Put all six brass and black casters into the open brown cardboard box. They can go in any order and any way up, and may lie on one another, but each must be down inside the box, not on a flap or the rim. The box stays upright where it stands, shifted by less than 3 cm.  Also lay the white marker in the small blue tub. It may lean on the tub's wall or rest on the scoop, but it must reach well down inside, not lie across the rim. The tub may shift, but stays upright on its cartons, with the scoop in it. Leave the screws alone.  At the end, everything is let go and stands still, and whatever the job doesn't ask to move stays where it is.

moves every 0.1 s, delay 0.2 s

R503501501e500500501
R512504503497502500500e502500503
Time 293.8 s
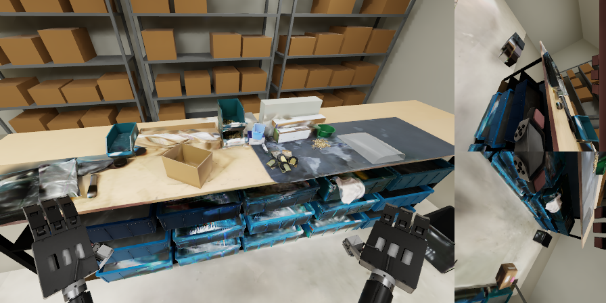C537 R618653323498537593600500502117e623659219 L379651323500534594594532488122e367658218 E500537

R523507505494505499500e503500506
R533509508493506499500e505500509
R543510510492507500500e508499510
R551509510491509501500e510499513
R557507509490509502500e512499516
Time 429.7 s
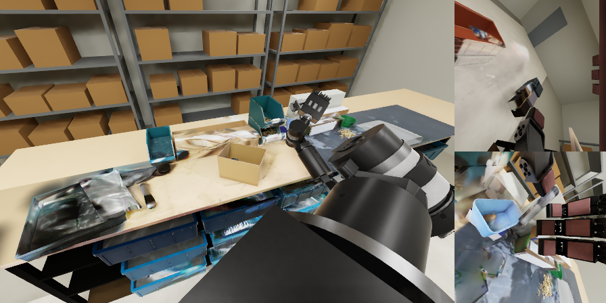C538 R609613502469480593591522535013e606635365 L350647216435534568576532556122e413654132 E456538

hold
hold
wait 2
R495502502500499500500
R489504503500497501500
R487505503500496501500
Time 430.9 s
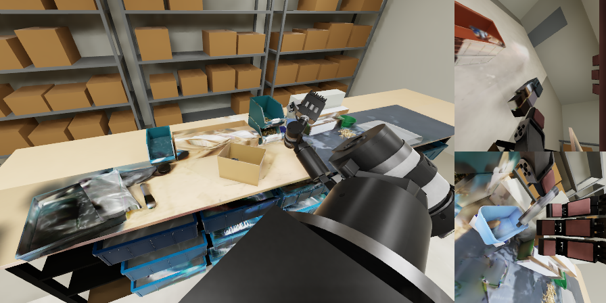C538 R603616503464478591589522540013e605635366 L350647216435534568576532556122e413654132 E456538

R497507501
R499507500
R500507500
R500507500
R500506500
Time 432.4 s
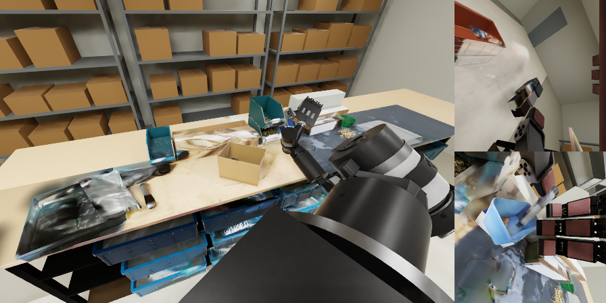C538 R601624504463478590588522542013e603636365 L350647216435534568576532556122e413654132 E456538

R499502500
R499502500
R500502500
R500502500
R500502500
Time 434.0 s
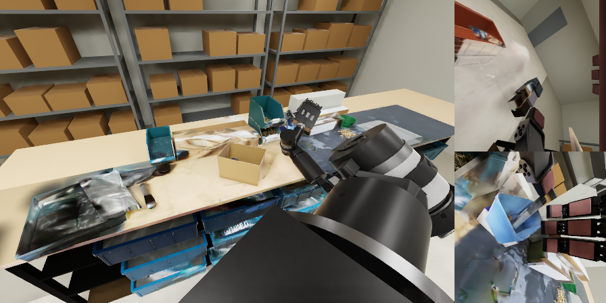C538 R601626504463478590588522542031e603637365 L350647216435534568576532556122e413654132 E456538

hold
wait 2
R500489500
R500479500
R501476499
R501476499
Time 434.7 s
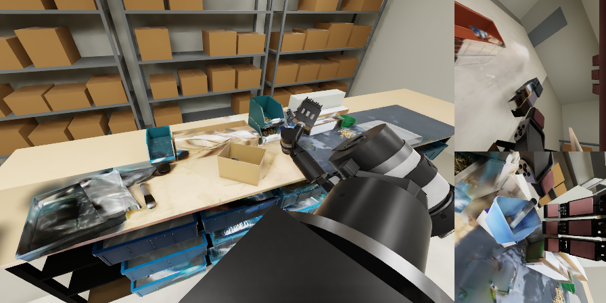C538 R601622504463479590588522541030e604636365 L350647216435534568576532556122e413654132 E456538

R502474494500500500512
R503471489500500500512
R506469484501499500520
R507469481501499500517
R508470480500500500522
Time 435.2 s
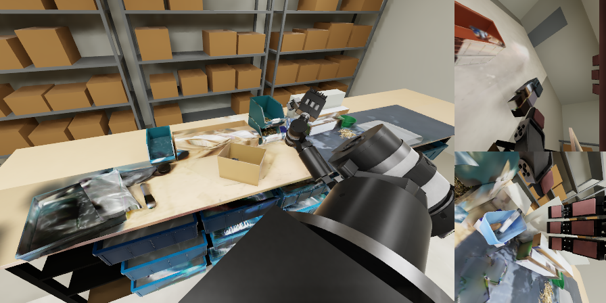C538 R602607499462479590588522542054e608634364 L350647216435534568576532556122e413654132 E456538

R507469479500500500517
R504483489501500500505
R501496498
hold
hold
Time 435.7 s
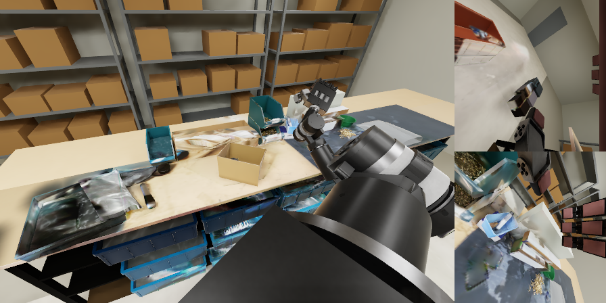C538 R606596492463478590588521542077e615633361 L350647216435534568576532556122e413654132 E456538

hold
hold
hold
hold
hold
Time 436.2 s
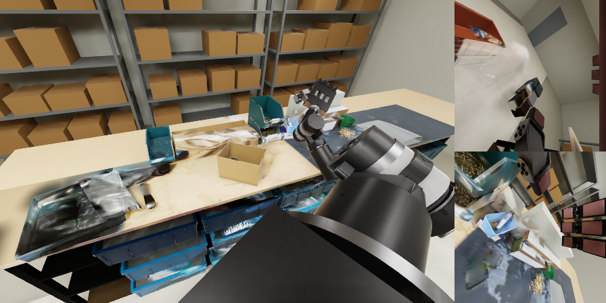C538 R605596492462478590588521542077e615633361 L350647216435534568576532556122e413654132 E456538

hold
hold
hold
hold
hold
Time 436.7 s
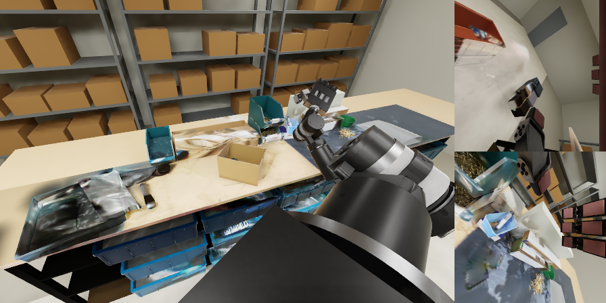C538 R605596492462478590588521542077e615633361 L350647216435534568576532556122e413654132 E456538

hold
hold
hold
hold
hold
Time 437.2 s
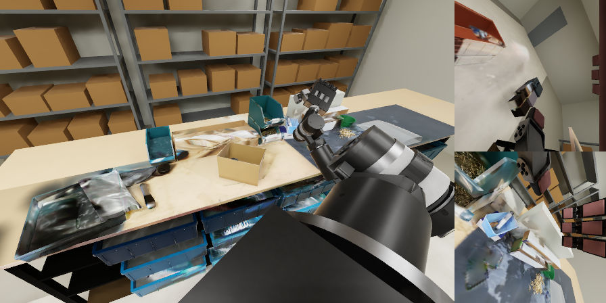C538 R605596492462478590588521542077e615633361 L350647216435534568576532556122e413654132 E456538

done
